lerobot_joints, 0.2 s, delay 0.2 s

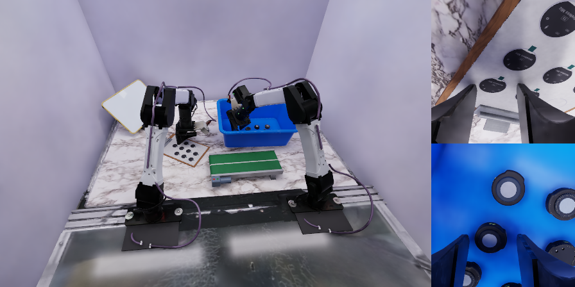R joints 27 124 91 -23 1 1, 455 -72 29, 49 24 -84, 43 -90 -1, 47. L joints -17 127 99 -64 0 73, 397 225 17, -4 2 -100, -100 -1 4, 40. Camera -386 112 710, 73 -6 -68, -8 -100 0
{"right_j1.pos": 27.0, "right_j2.pos": 123.9, "right_j3.pos": 91.3, "right_j4.pos": -23.5, "right_j5.pos": 0.9, "right_j6.pos": 1.1, "right_grip.pos": 52, "left_j1.pos": -17.2, "left_j2.pos": 127.2, "left_j3.pos": 98.9, "left_j4.pos": -63.9, "left_j5.pos": -0.1, "left_j6.pos": 72.5, "left_grip.pos": 44}

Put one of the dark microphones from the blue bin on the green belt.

{"right_j1.pos": 27.1, "right_j2.pos": 124.4, "right_j3.pos": 90.9, "right_j4.pos": -22.0, "right_j5.pos": 0.8, "right_j6.pos": 1.2, "right_grip.pos": 51, "left_j1.pos": -17.2, "left_j2.pos": 126.6, "left_j3.pos": 96.5, "left_j4.pos": -60.5, "left_j5.pos": 0.1, "left_j6.pos": 72.6, "left_grip.pos": 44}
